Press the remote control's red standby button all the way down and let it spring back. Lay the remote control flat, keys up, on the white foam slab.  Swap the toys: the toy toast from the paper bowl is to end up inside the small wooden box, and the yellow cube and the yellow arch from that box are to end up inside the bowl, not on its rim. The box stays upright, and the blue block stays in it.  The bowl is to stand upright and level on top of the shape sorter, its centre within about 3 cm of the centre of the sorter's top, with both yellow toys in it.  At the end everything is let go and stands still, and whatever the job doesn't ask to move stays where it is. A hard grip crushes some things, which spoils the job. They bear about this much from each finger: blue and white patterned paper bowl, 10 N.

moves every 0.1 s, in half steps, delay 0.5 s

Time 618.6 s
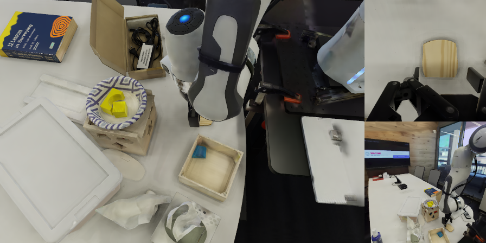C564 R509665339513599500491501400078e537496333

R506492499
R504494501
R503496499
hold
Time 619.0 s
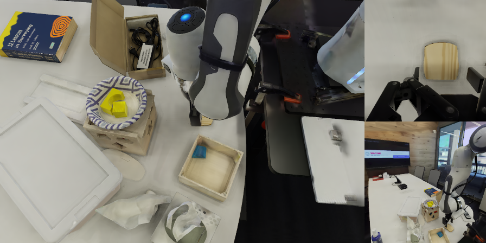C564 R510665339513599500491501400078e537495334

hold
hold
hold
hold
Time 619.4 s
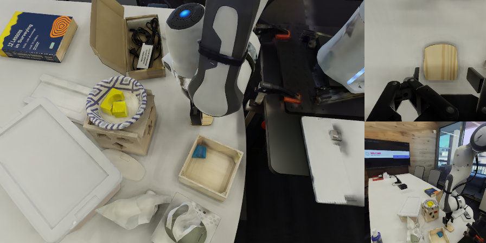C564 R511664339514599499491500400078e538494335

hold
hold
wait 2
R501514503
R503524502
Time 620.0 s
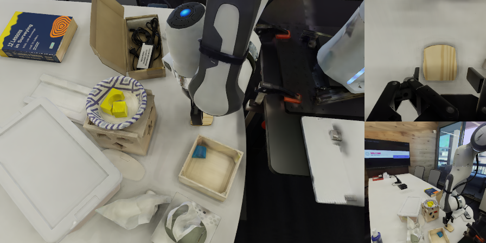C564 R511663339514599498492500400078e538494335

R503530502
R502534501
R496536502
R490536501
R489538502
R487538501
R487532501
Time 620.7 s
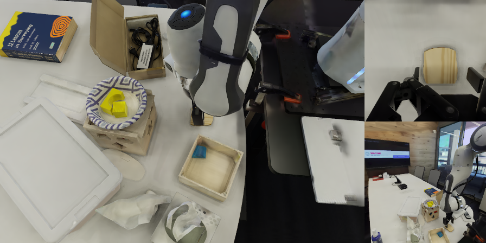C564 R513665339516599498491499400078e537495336

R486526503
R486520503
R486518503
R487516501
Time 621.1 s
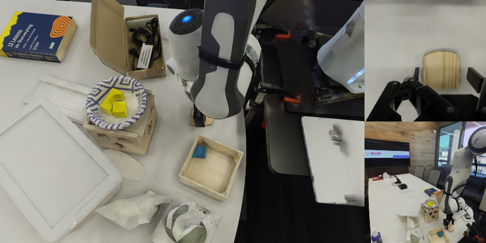C564 R513668339516599498491499400078e535498336

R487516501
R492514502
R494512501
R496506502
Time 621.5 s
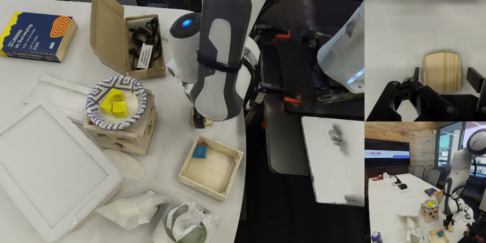C564 R513669339516599498490499400078e534499336

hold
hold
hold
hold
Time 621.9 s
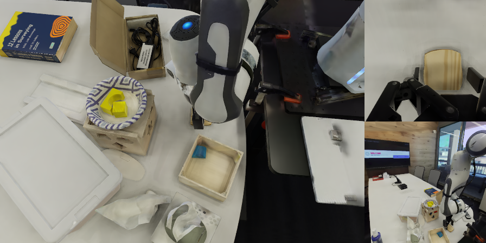C564 R512671339515599499491500400078e533500337

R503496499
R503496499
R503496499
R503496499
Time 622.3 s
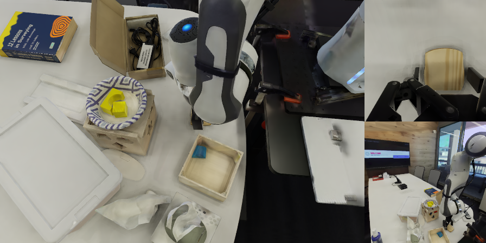C564 R512672339514599499492500400078e533502337

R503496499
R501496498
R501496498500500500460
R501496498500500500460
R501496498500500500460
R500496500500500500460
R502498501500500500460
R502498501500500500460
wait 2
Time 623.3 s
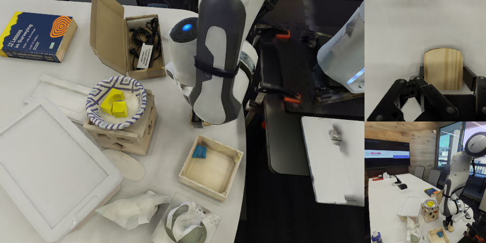C564 R512671339514599499491500400063e533501337

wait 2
R498480499
R496462499
R499432487500506500490
R503410478501512498490
R513386456501520496490
R519370438501528496490
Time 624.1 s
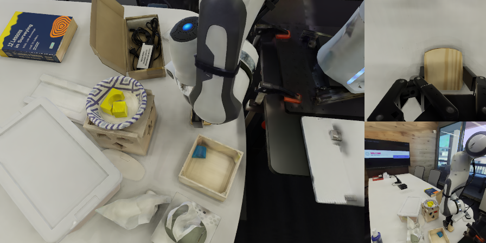C564 R512671339514599499491500400063e534500336

R521398447502524497490
R520434466502516497490
R518468488502510497490
R512492503501508496490
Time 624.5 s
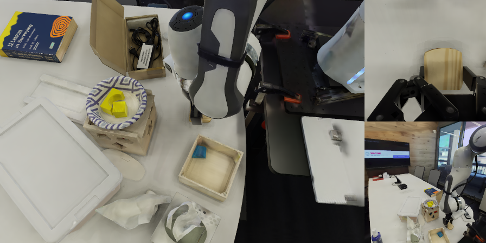C564 R510661337513599498488499401063e540493335

R506500509502508494490
R501502506501506496490
hold
R496502495
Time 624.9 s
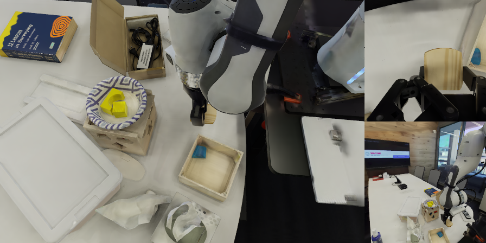C564 R512649330512599497481499402063e550482331

R496500492
R494500494
R495502497
hold
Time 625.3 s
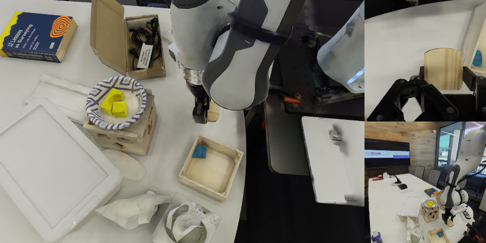C564 R513649332514599497479500402063e551481331

hold
R501502503
hold
hold
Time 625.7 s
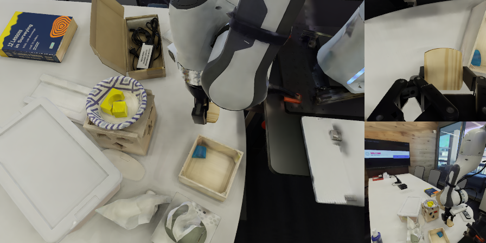C564 R513648330514599496478499402063e551481331

hold
R507502471502508501490
R511500443503514499490
R517498416500518500490
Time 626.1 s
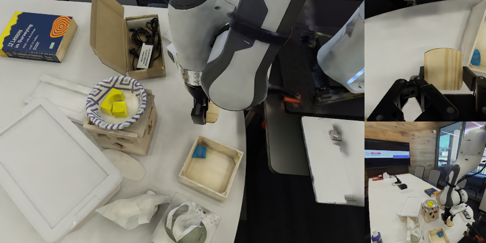C564 R513648330514599496478499402063e551481330

R520496401500520500490
R520494398499524502490
R515494419499520502490
R515496419497520501490
R516500417497524501490
R517502408497526501490
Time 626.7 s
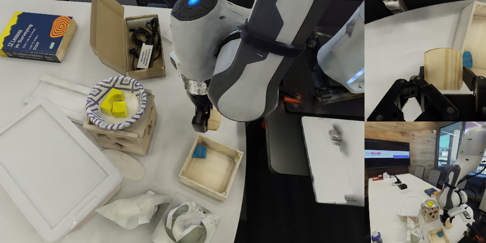C564 R514648323514599497473501404063e553481327

R515502426497520501490
R514524432498516499490
R513544441498516499490
R508544459498512499490
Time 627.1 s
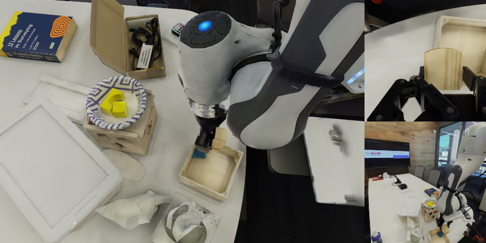C564 R517647309513599496462501407063e557481321

R502556472499510502490
R497560483499506502490
R494560487
R494548491
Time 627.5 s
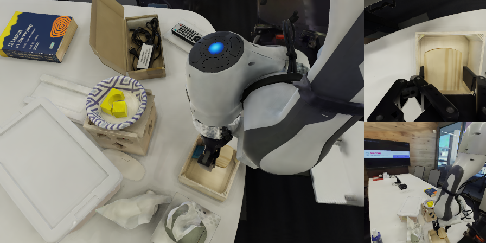C564 R519648299513599494455501411063e559482317

R492542494
R491536496497502505490
R491532496497500505490
R492530497497500505490
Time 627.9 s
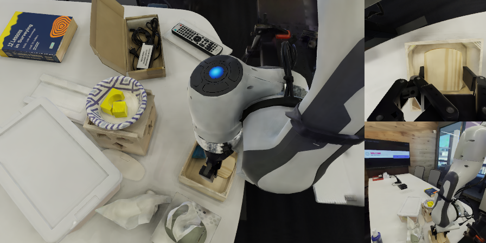C564 R521654295514599494452502412063e556487313

R494528498
R494528498495498504490
R494526498495498504490
R494524498
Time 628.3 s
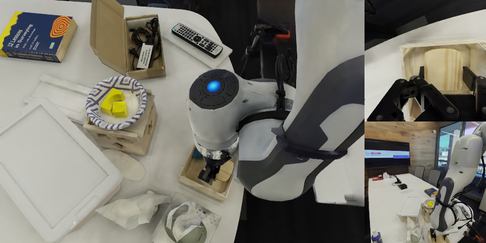C564 R521660295515599495451503413063e552492311

R494516498
R494512498
R495506497497498505514
R495504497497498505506
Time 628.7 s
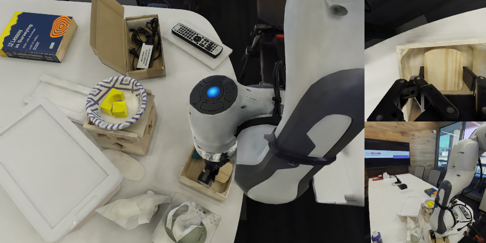C564 R521663294514599495451502413063e550495311

R497504498497498505506
R497504498
R499504502
R499504502
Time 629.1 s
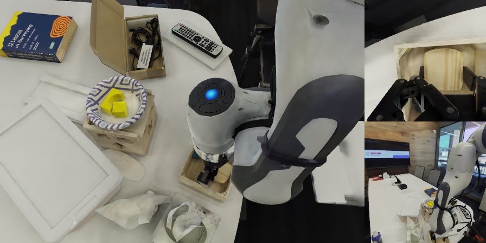C564 R521665295514599494451502413063e548497311

hold
hold
hold
hold
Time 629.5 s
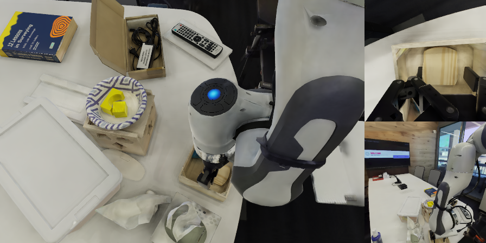C564 R520665294513599493451501413069e548497311

hold
hold
hold
hold
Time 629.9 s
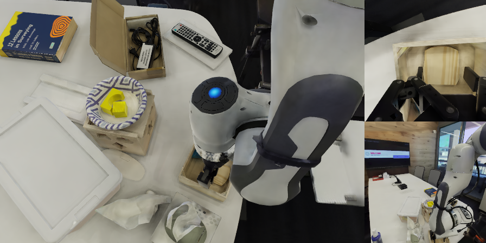C564 R520666294512599493451500413069e547497312

R498476503
R495452504
R492424509
R495402516
R507400540501502496500
R519406563500506493500
R525430560501506491500
R530454575501506491500
R531472583499506490500
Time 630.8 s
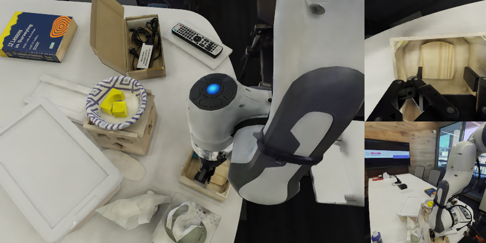C564 R517662294511599492452498412069e549495313

R531484597498504489500
R524486576497504491500
R522486572496504492460
R523484570494504494460
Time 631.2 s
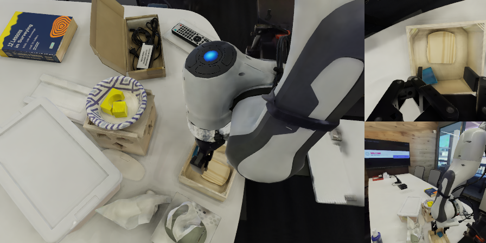C564 R516652301510599492450498414069e554486317

R528484578494504494460
R522484560493504496460
R522484565493504496460
R520484568495506497465
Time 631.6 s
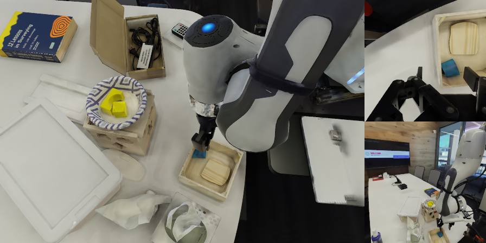C564 R517652316513599493447501415066e551484324

R521486581495506497475
R520484561495504497485
R517486564495504497495
R519486570495504497500
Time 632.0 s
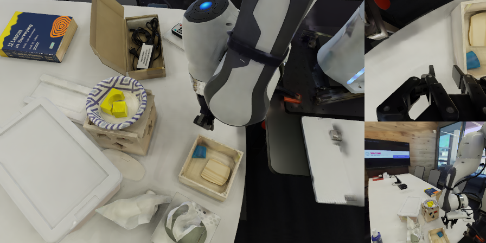C564 R519652326515599491445501416030e549484330

R519486580495506497500
R517486564495504497500
R517486569495506497500
R519488573493506496500
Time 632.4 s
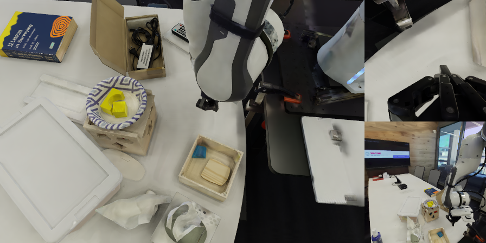C564 R521653338516598490443501418000e546484337

R520488583493506496500
R519488563493504496500
R518490567493504496500
R519492570493504493500
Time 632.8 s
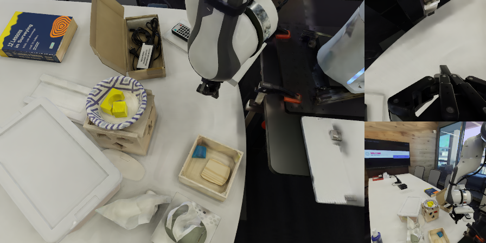C564 R522653348516598489441501419000e544484343

R518494581493504493500
R514494562494502494500
R511496567493504496500
R510500572493504496500
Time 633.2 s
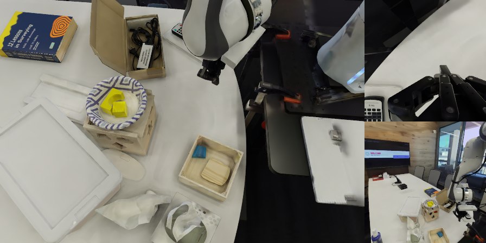C564 R523654360516598488438500421000e544484349

R513502583493504493500
R511502567493502493500
R511502570493502493500
R511504574494504494500
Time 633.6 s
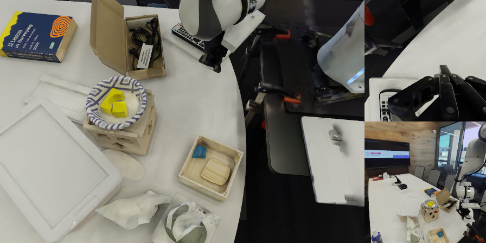C564 R525653372517598486436500423000e543484356

R513504585494504494500
R511502567494502494500
R511502570494504494500
R513504575493504493500
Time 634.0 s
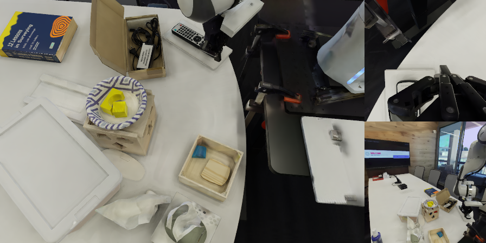C564 R526654383518597484434500425000e543485361

R513504585493504493500
R512502568494502494500
R512504573494502494500
R513504575494504494500
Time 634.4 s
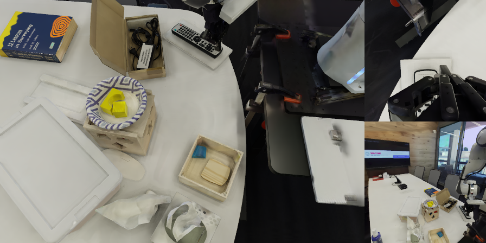C564 R527654394518597483432500427000e542487366

R513504585493504493500
R513516585493504493500
R514526576494504491500
R512524554496502492500
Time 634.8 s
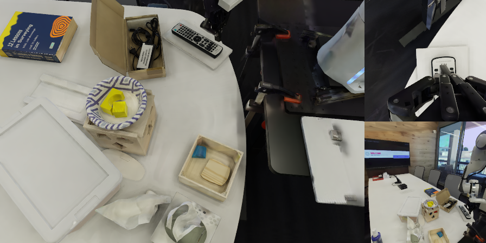C564 R528655404519596481430500428000e541489371

R510532533496500492500
R508534517497498493500
R504534508496498495500
R502524504
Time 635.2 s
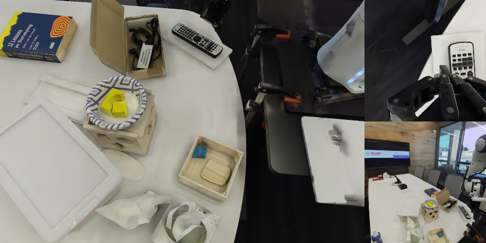C564 R529657417519596479428499431000e540493377

R501520503
R499518504
R498516503
R499518502
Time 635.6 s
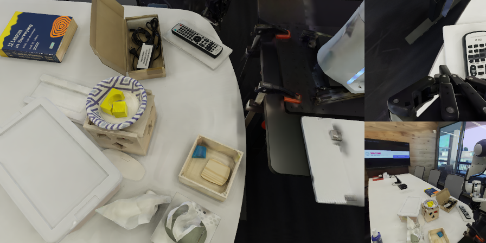C564 R530661422521596479428500431000e538498380

R499518502
R499520502
R499514504
R498508506
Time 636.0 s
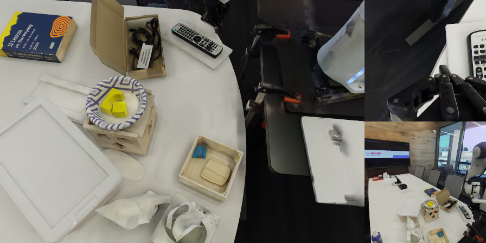C564 R531665422522595478428501430000e536501382

R498504506
R498500506
R498498503
hold
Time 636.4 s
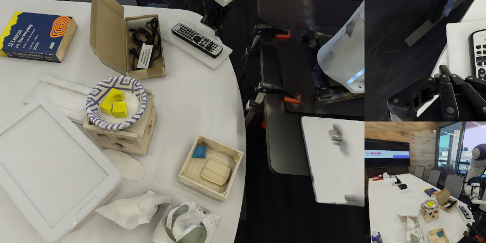C564 R531668421522595477428500430000e535503383

hold
hold
hold
R497500493
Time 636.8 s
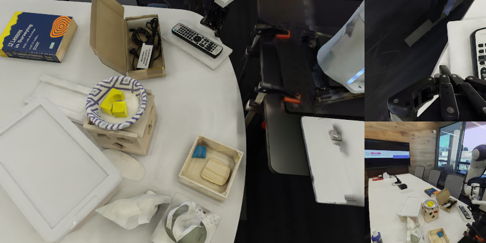C564 R530669422522595477428500431000e535504383

R492502487
R490504479
R490502472
R492500468
R495500468
R499498468
R500496471
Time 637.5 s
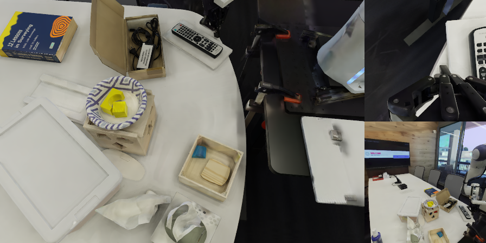C564 R529669421522595477428499430000e535504383

R502496468
R502494465
R499494461
R499492461
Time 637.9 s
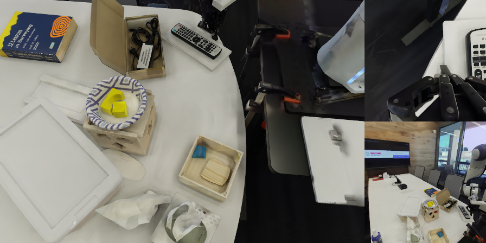C564 R528670418521595477429498429000e535504383

R501492469502504497500
R504490476502504497500
R505490482502504497500
R504490483502506497500
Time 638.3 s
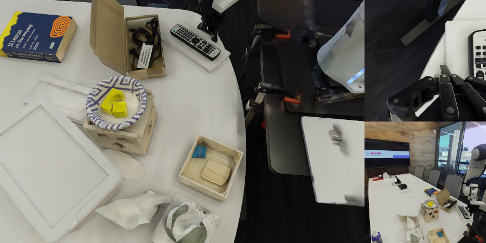C564 R527670416521595477429498429000e535504382

R504490483502506497500
R504490483502506497500
R504490486
R503490492
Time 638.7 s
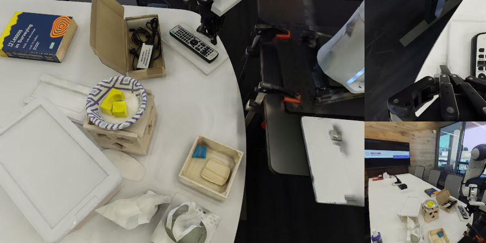C564 R527670414521595477430498429000e534504381

R503490499
R502492504
R504496508
R504498508
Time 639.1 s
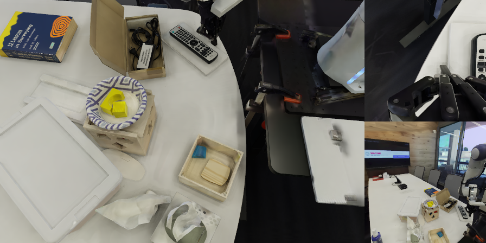C564 R527670412522595477429499430000e534504380

R503502507
R501502503
hold
hold
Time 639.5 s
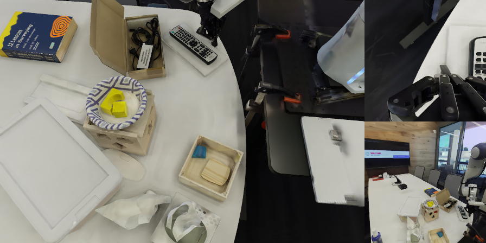C564 R527669411522595477428500431000e534503379

hold
R502480501
R502458504
R501434503500498500540
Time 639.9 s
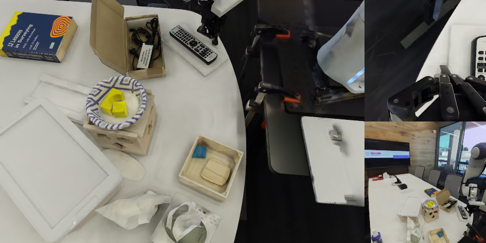C564 R527669412522595478428500431000e535502379

R500414500497498501540
R486392496496498499540
R474376492496500499540
R458362491497502498540
R450356489497502498540
R447354489497502498540
R449354490497502498536
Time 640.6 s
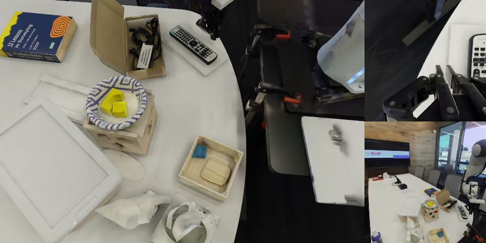C564 R527662414521595479428501430018e537497376

R453364495498502499527
R455372499499502497517
R470412502499500497508
R486448503
